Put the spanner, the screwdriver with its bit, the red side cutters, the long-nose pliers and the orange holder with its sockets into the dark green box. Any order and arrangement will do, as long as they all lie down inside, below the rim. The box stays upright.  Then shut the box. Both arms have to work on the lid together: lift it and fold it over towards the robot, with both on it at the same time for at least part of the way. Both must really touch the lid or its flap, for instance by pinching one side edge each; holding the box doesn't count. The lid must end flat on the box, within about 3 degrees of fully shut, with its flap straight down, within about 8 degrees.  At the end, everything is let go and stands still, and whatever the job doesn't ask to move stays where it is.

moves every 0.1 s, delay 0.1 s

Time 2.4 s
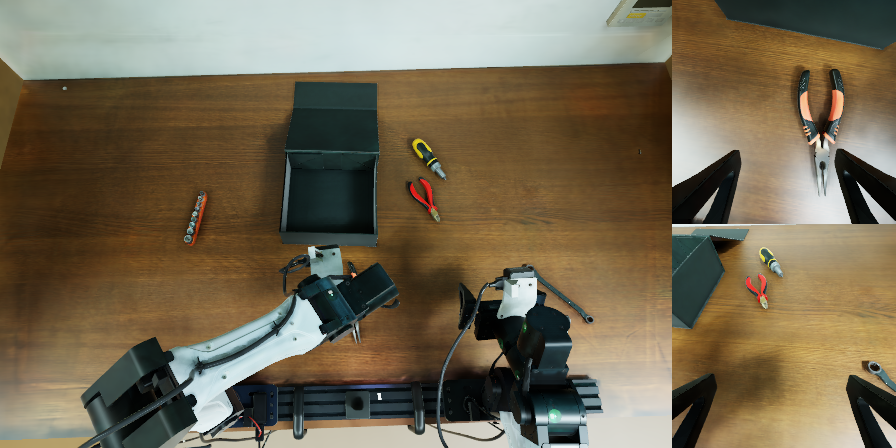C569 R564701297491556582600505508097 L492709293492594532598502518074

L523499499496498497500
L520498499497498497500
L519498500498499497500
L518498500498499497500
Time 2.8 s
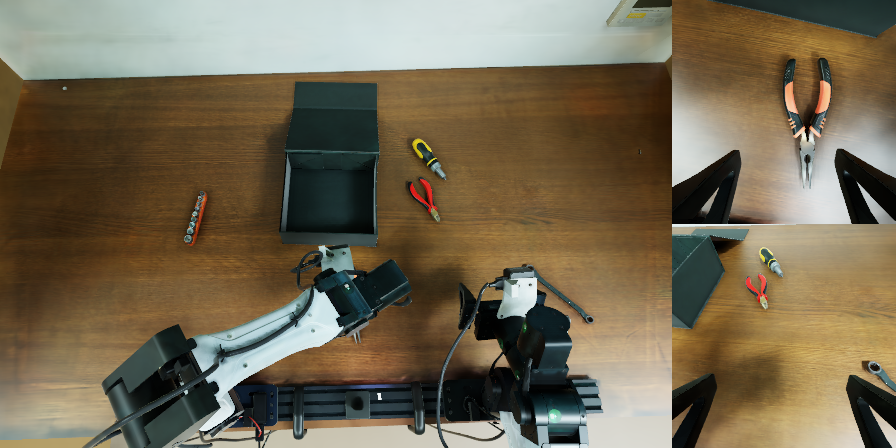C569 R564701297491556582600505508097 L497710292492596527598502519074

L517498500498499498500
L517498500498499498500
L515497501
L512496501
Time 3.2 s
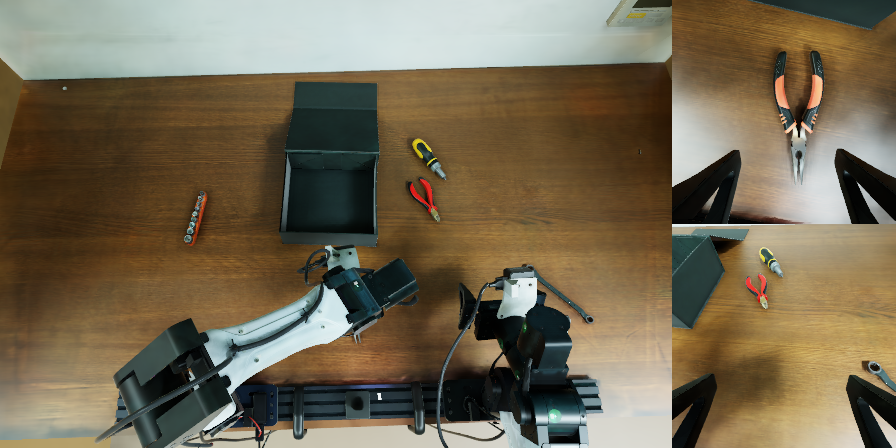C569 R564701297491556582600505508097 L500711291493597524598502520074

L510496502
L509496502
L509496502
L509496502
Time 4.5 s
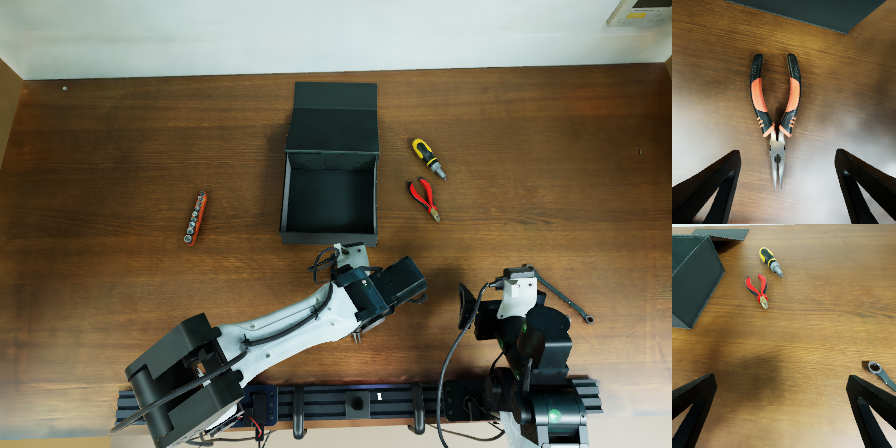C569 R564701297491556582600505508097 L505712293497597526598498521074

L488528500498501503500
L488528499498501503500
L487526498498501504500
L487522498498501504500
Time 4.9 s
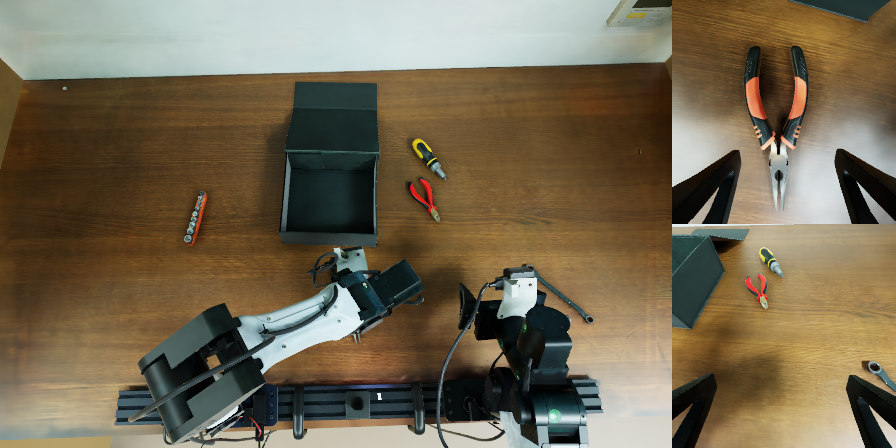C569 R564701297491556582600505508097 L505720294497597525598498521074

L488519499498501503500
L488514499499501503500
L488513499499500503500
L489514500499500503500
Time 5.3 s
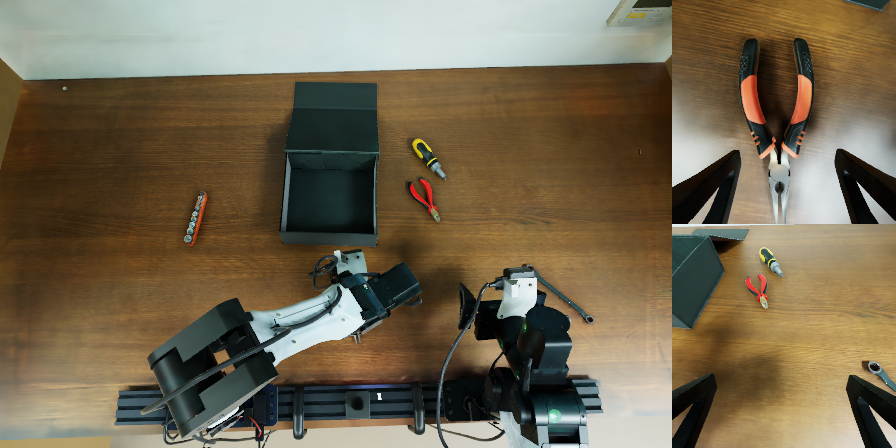C569 R564701297491556582600505508097 L505723294496597525598498520074

L490516500499500503500
L490516500499500503500
L489513500499500503500
L488510499499500503500
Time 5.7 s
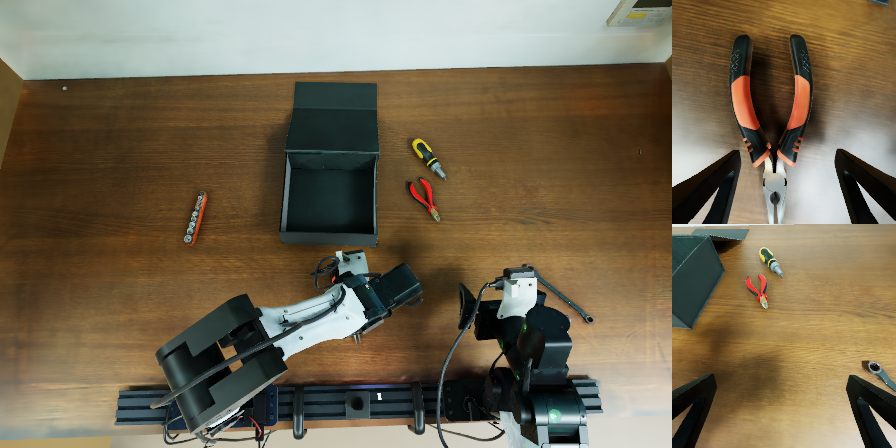C569 R564701297491556582600505508097 L505726294496597525598498520074

L488508499499500503500
L488507499499500503500
L488507499499500503500
L488507499
L490506500
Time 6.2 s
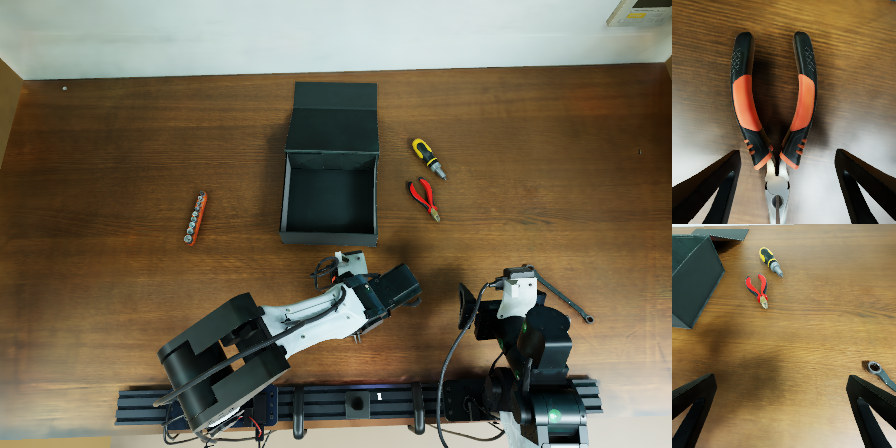C569 R564701297491556582600505508097 L504727294495597525598499521074

L494503501
L497501501
hold
hold
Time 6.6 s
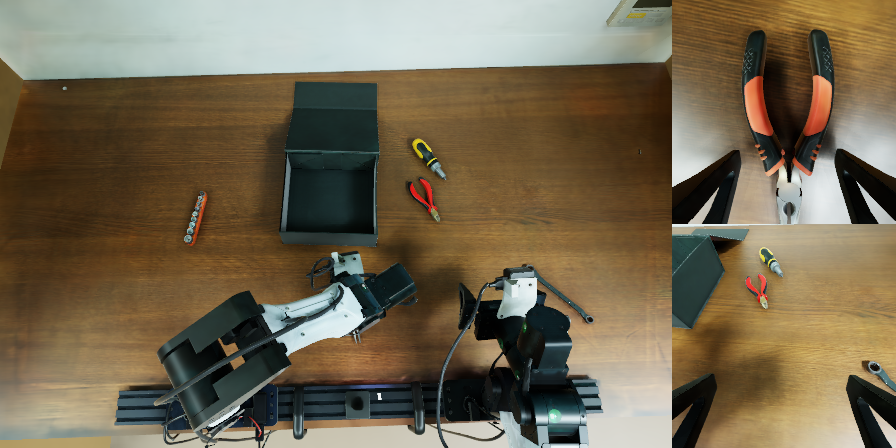C569 R564701297491556582600505508097 L502728294494597524598501520074

hold
hold
L500500501500500500460
L500500501500500500460
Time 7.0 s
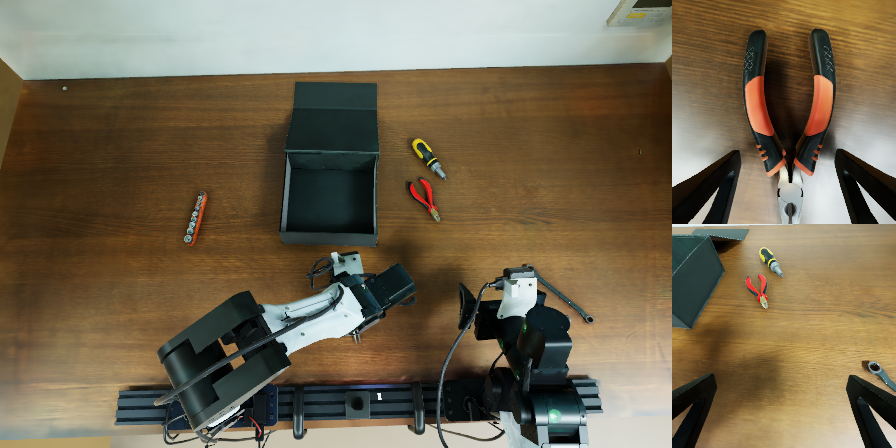C569 R564701297491556582600505508097 L502728294494597524598501520063

L500500500500500500460
L499500500500500500462
L499500500500500500462
L499500500500500500462
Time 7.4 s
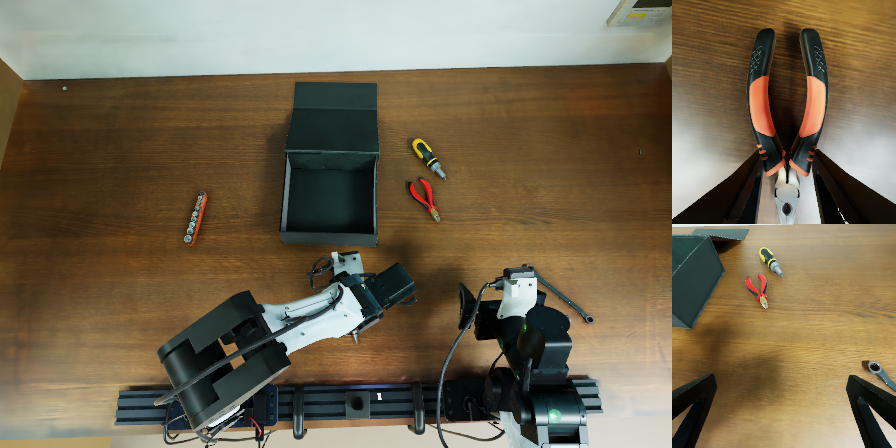C569 R564701297491556582600505508097 L502728294494597524598501520038

R500500500497498499500 L502488502501501500490
R500500500494496497500 L505476504
R499500501491493496500 L507461506503502499490
R497493503491490495500 L514448511506502496490
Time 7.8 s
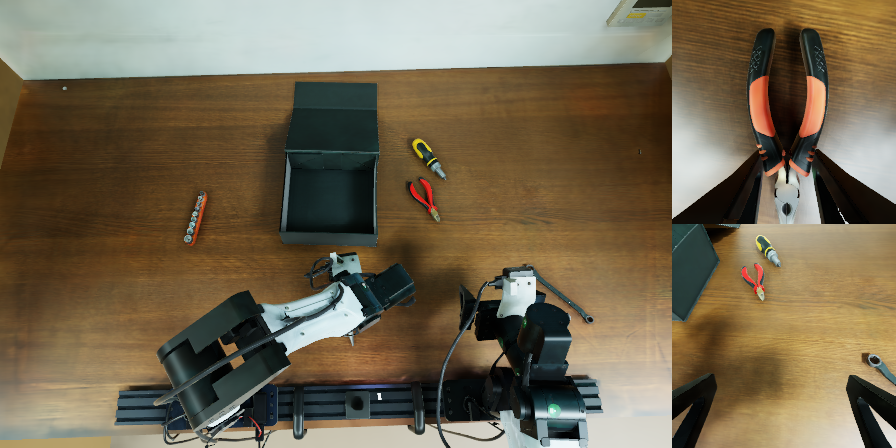C569 R565704297491562578600504508097 L500727292489597521598506519038

R495486506493488495500 L520439514509503493490
R495483507498489496500 L519452513508503493490
R494484517498490496495 L515454510507503494490
R492485528497489496495 L510451506506503495490
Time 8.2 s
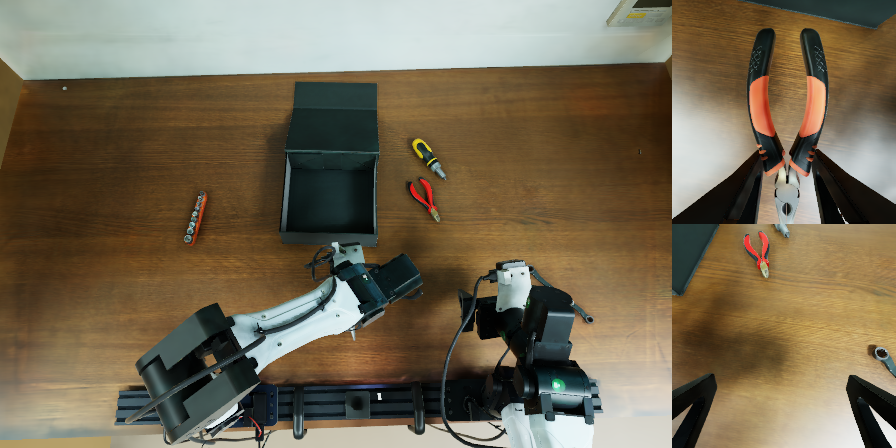C569 R564706297488572569599502515096 L501715294490597524598506518038

R491487534494489495500 L511442506508503494490
R493489525496491496500 L514449508509503492490
R494489531498493496493 L512453516509504493490
R493488540499493496493 L507456521508505495490
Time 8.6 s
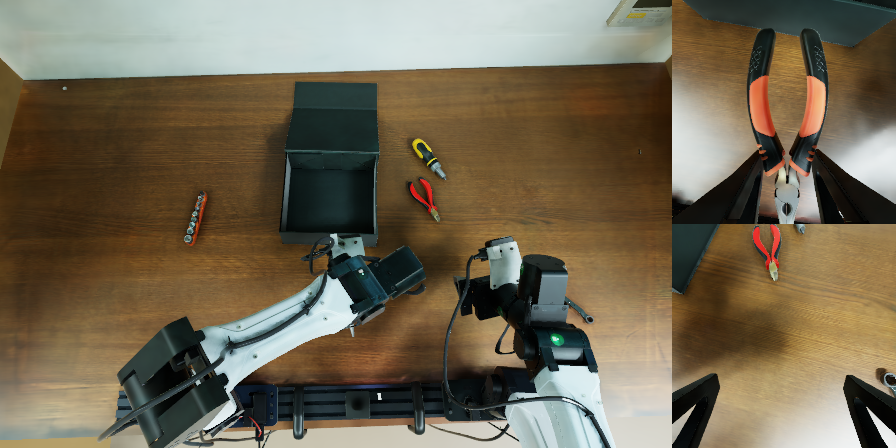C569 R562706304484578560597502523091 L501704295491596526598505517038

R491489548497493495500 L505452528509506496490
R494490535498495496500 L505459524509505495490
R494489537499495496494 L503470530509505495490
R494489543499494496494 L500479537508506496490
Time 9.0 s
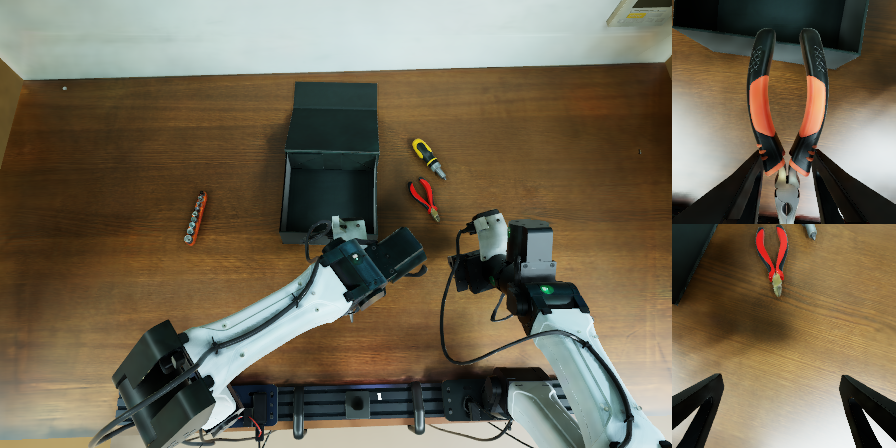C569 R560707314483583552596502529085 L500696301492595530599504513038

R491489552499493495500 L498482546509506497490
R494490539501495496500 L502483535507506497490
R493489539501494496493 L503487534507507499490
R493491543499494496493 L503489539507507499490
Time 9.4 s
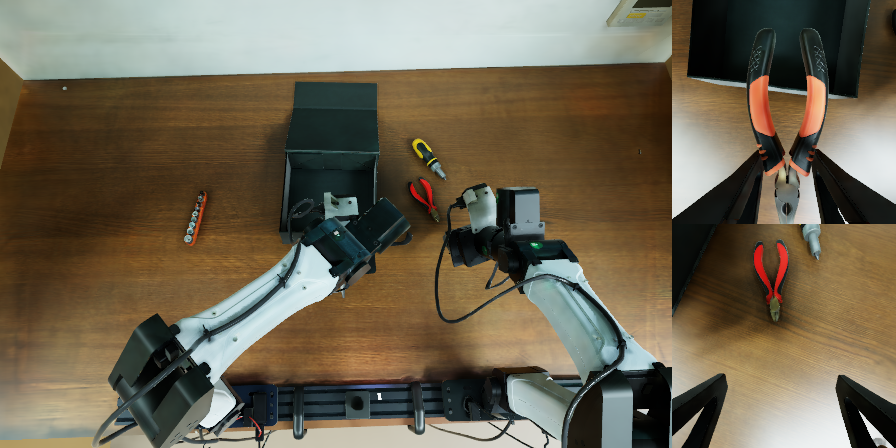C569 R558707325483587547594501533080 L498695312494594535599502510038

R490493550497493496500 L502490548508507498490
R493494537498494497500 L503489537506506498490
R492494537498494497494 L504488536506507499490
R491495540497493496494 L506488540506507498490
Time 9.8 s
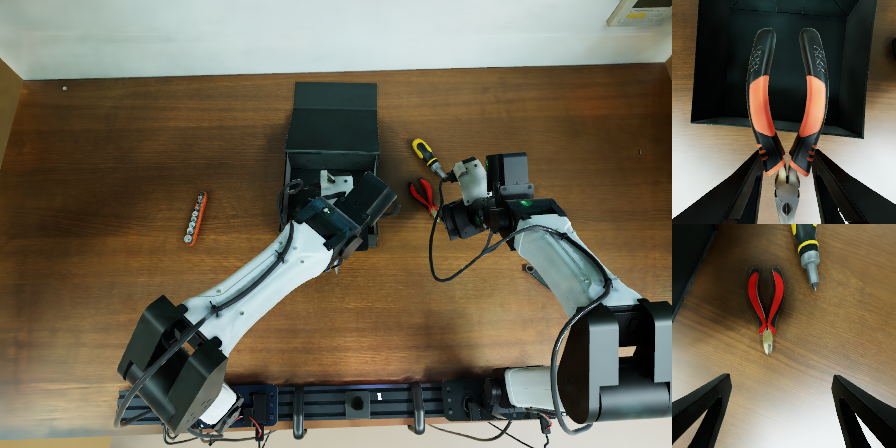C569 R556708336483590541593500538074 L495696323495592539600503506038

R489496549497492496500 L505488549507507497490
R492496538498494496500 L505488537506506497490
R492496538498494496493 L506488536506507497490
R491497541497493496493 L507487540507507497490
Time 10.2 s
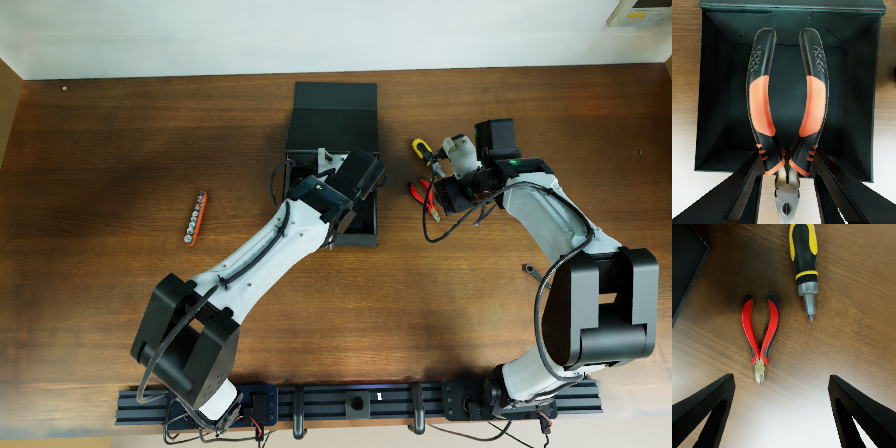C569 R554708347484593533591501542068 L494698335495591542600504503038

R490498547497493497500 L506487547507507496490
R492499537498494497500 L505488537506506497490
R492498532499494497493 L508486523505505497490
R492497529499494497493 L511484513504504496490
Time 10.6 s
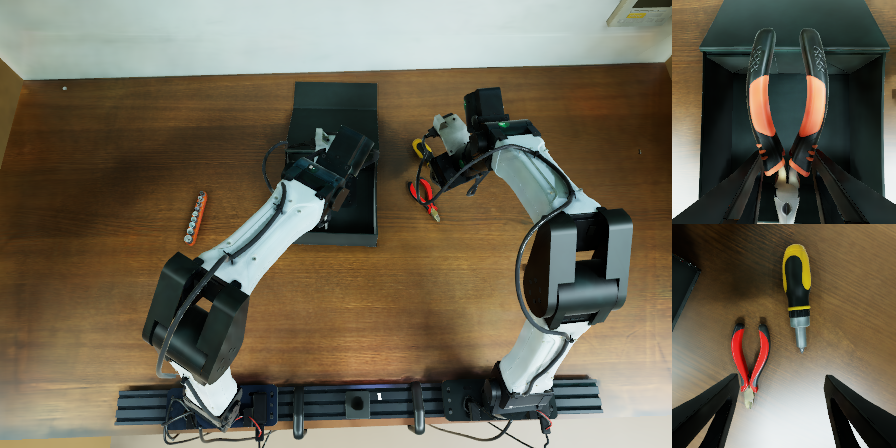C569 R552709358485595527589501546062 L492699345497589545600504499038

R492498529500494498500 L512482511505503496490
R493500525500495498500 L512483511505502495490
R494501521500496498500 L511483510504502496490
R494500518500496498500 L511484510504502496490
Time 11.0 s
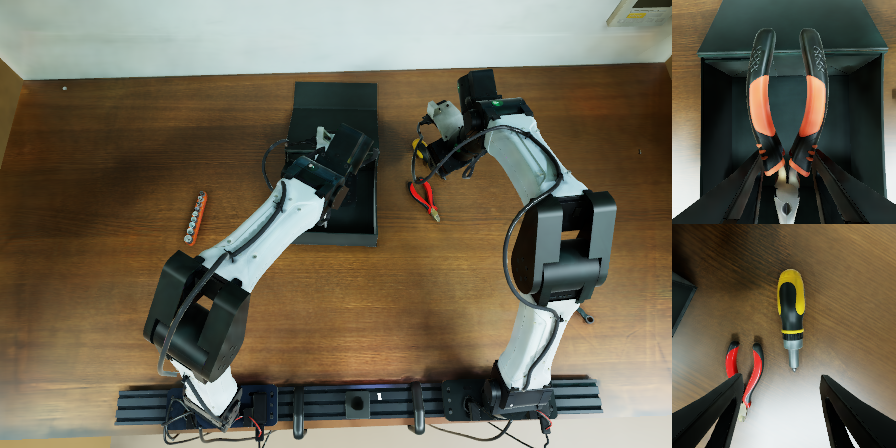C569 R550709365485596524587501549057 L492698346498589546600504497038

R495500516500496498500 L509486507503501496490
R495500516500496498500 L506493503
R495501516500496499500 L504497501
R494501516500496499500 L502498500
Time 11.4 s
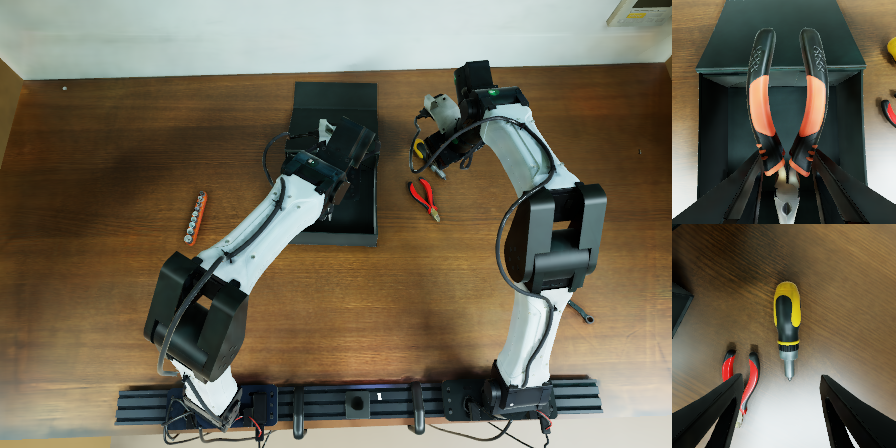C569 R550709368486597522586501551057 L494695349501588548600501496038

R495501512500497499500
R496501509501497499500
R496501507
R496500506
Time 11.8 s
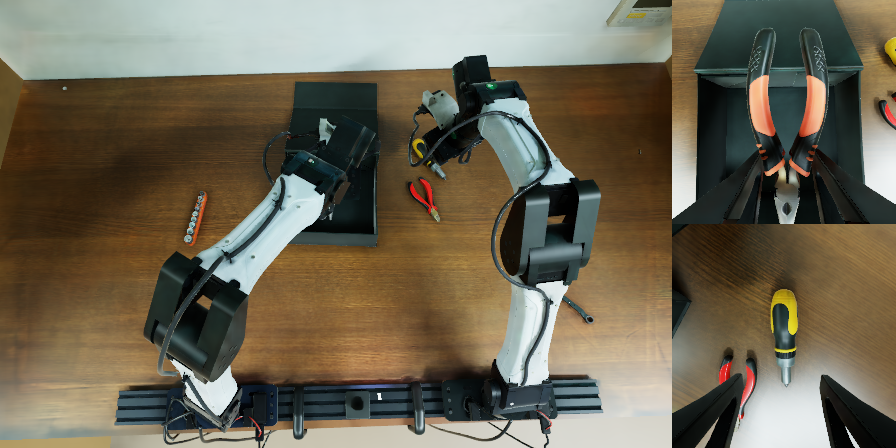C569 R550709370486597521586502551057 L495695349501588548600501496038

R496500506
R496500506
R497501505
R498502503
hold
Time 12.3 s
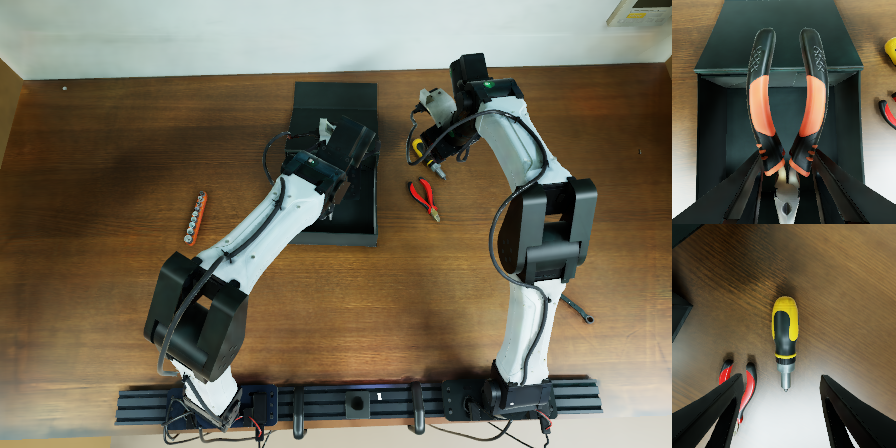C569 R549709371486597521585501553057 L495695349501588548600501496038

hold
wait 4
R499513502500499500500 L499507499507498500490
R497526505500498500500 L498514498513497499490
R498540504 L492530487508496502490
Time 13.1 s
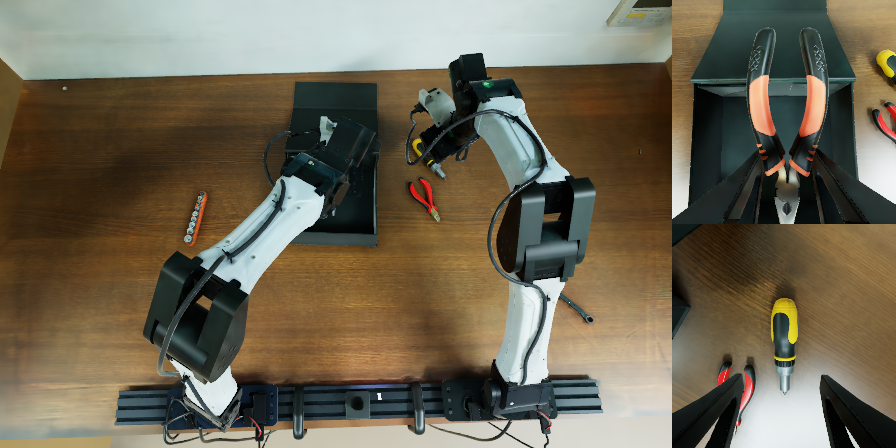C569 R548710372486596522584500554057 L496695351504584554600497497038

R499549498497498500500 L491539480501497504490
R501544491496499499500 L493531483499498504490
R501535492496500499500 L494534488499499503490
R501524494 L495538492
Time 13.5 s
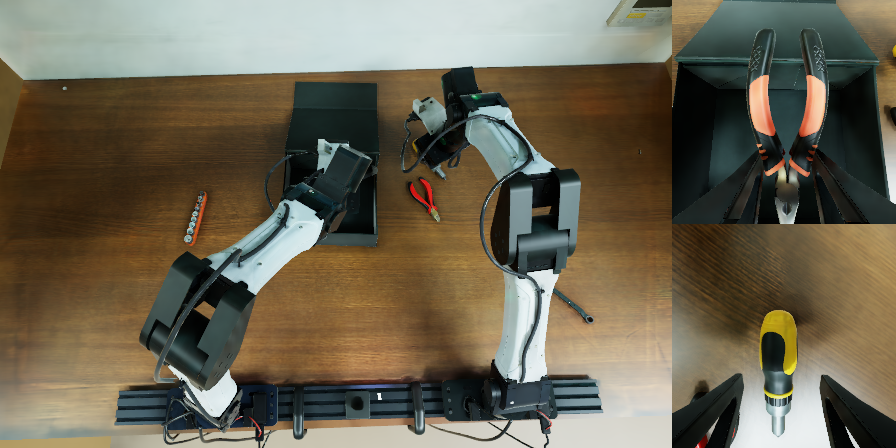C569 R548722375486596523583499555057 L495705349503581558600497499038

R500518497 L495540491497499504490
R501514495 L493544489487499505490
R501511495 L493540491481500505490
R501508496 L497528495484500503490
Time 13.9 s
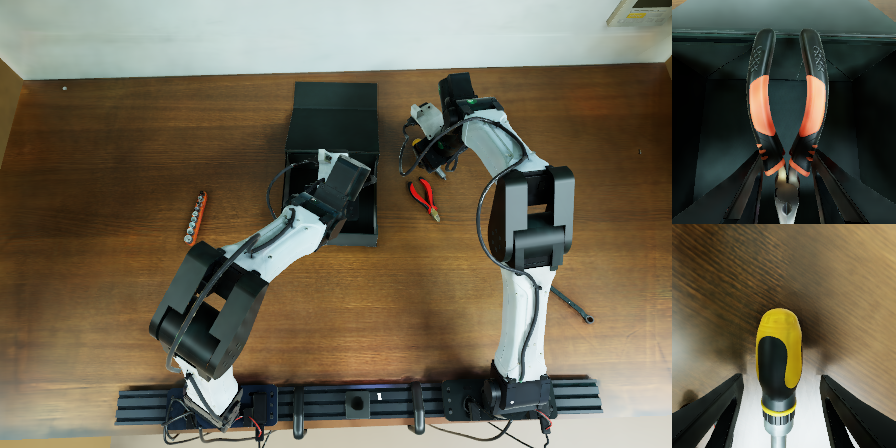C569 R548725375486597522583500555057 L494714347501584554600500499038

R501507496 L502517503487500499490
R501507495 L501514503488499499490
R501507495 L499516503487499499490
R501508494 L499518500488499499490
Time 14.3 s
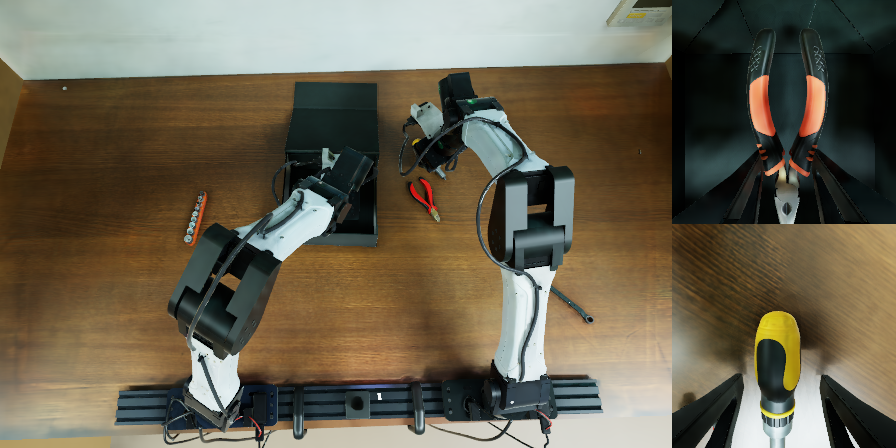C569 R548726375486597522583500555057 L495720347500591541600501498038

R500505496 L499514500491499499490
R500502498 L499512499492499499490
L499513499491499500490
L498515500490499500490
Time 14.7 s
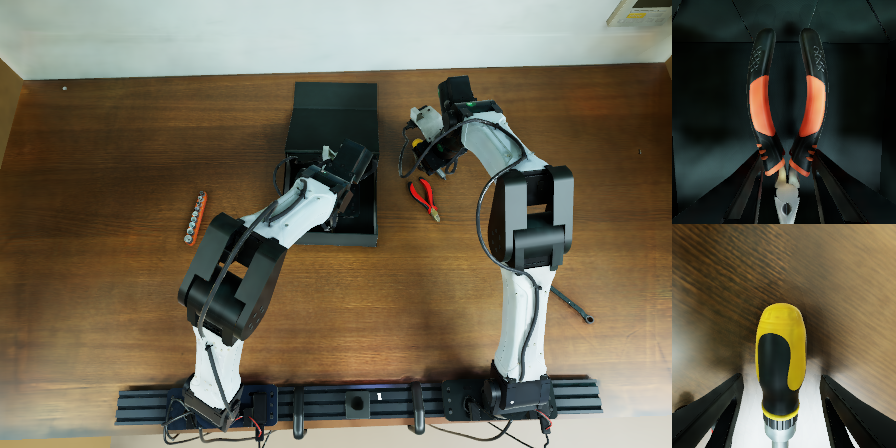C569 R548727374486597521583500555057 L495723347500594533600501498038

L497515500491499500490
L497512498493499500490
L497508498495500500490
L498507498497500500490
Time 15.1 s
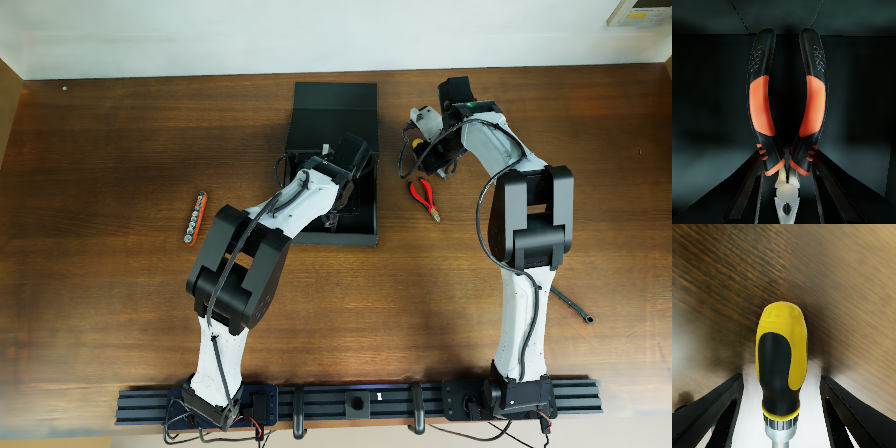C569 R548727374486597521583500555057 L495725347500596527600500499038

L497507498
L497508497497500501490
L497507498
L498504498
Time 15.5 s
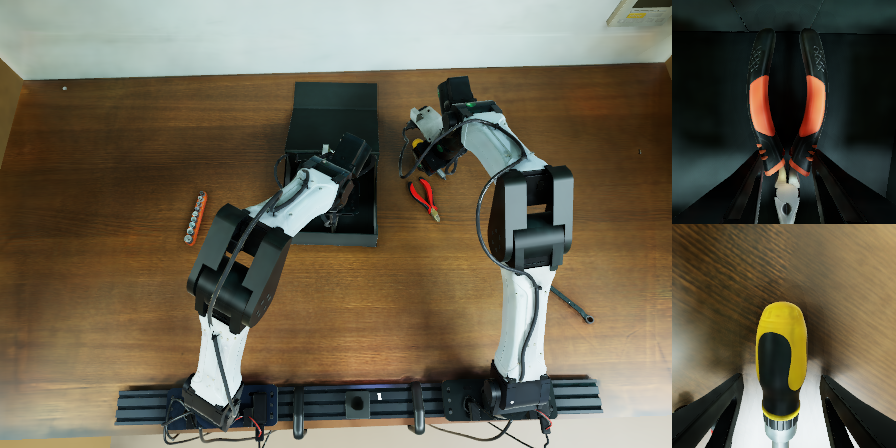C569 R548727374486597521583500555057 L495726347500597525600500499038

hold
hold
hold
R501500500500500500460 L500500500500500500514
